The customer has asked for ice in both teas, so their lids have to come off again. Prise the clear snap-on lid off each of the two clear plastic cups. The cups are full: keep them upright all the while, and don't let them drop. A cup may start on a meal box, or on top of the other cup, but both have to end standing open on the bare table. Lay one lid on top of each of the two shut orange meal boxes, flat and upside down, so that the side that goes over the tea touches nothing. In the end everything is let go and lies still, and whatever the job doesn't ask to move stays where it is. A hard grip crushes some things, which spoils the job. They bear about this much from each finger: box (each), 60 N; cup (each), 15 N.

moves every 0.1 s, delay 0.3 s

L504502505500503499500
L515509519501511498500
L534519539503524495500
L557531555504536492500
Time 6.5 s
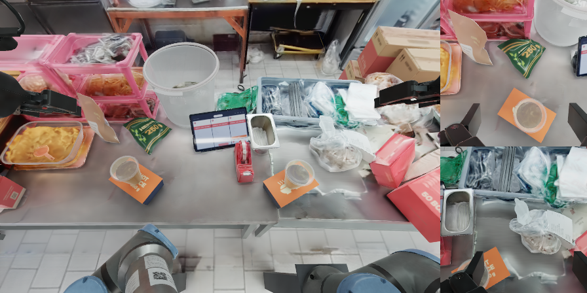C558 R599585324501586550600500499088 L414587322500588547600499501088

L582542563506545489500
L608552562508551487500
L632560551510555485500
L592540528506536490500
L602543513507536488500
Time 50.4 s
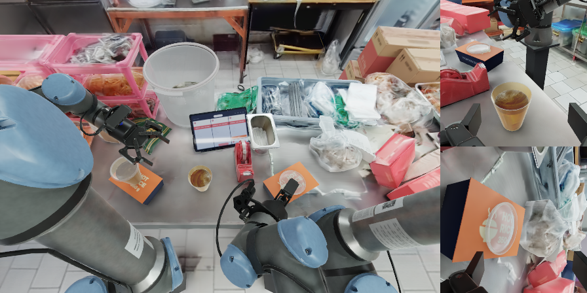C558 R555652299555550567532413538088 L450639324587537467465500406087

L438480479500470499500
L450484480500475499500
L463488483500481499500
L478493489500488500500
L491497495500494500500
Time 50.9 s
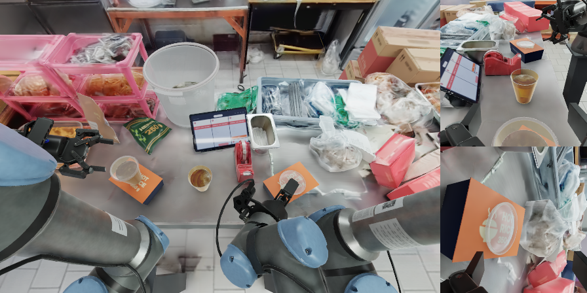C558 R555652299555550567532413538088 L419629316593535512512500401087

hold
hold
hold
hold
L499508499500497499500
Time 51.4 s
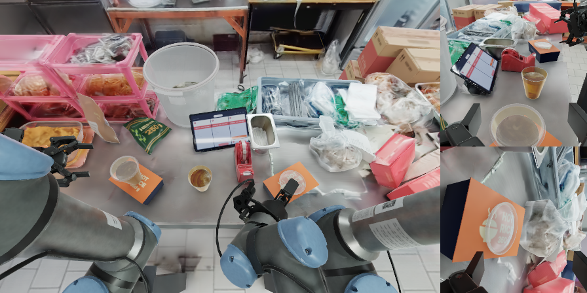C558 R555652299555550567532413538088 L413627313591535522523500403087

L497527497500491499500
L496549495500483499500
L498561494500479500500
L501556494500479500500
L502539496500485500500
L501518498500492500500
L500504500
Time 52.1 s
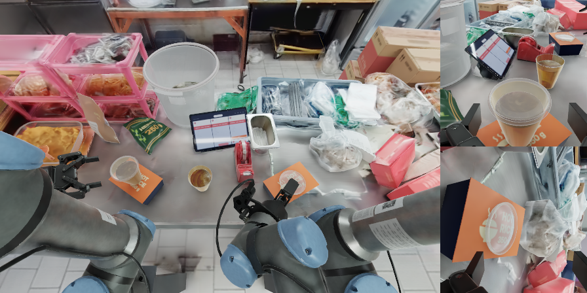C558 R555652299555550567532413538088 L412647311584534542545500411087

hold
hold
hold
hold
L504503502
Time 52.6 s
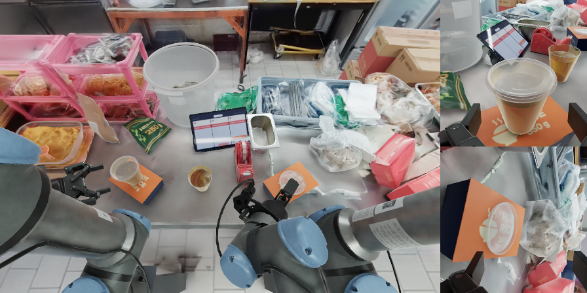C558 R555652299555550567532413538088 L413651311581534548551500414087

L507506504
L510509506
L509509506
L509509506
L509508505
L510508506
L509508505
L506506504
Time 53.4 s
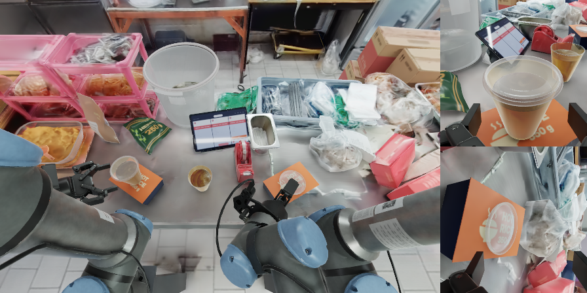C558 R555652299555550567532413538088 L417655314580535548551500414087

L505505503
L506505504
L507505504
L507505503
L506504503
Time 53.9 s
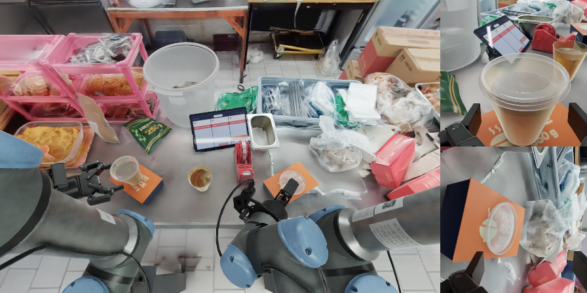C558 R555652299555550567532413538088 L420658316580535548551500414087

L506504503
L505503503
L505503503
L504503502
L504502502
